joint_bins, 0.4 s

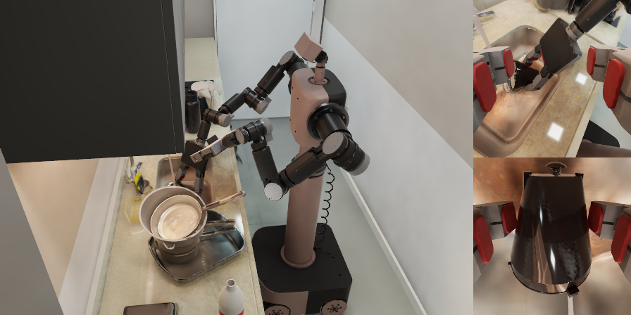R joints -45 109 -143 38 24 -53 1, 590 -67 -132, 33 34 -88, -71 71 1, 89. L joints -132 -99 122 -113 -39 98 -11, 484 25 180, 31 -73 -61, -83 -52 20, 104. Camera 510 1557 1190, -9 -82 -56, -99 11 0

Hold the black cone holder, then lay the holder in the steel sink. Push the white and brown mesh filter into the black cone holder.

129 130 128 121 129 132 126 92 128 128 128 128 128 128 128 255
